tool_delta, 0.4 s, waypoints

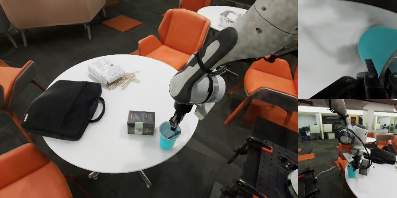R 156 644 456, -14 97 -19, -59 -23 -77, 9. Camera 739, 5 71 70, 100 -7 0

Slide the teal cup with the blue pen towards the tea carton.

R471563516501493530499
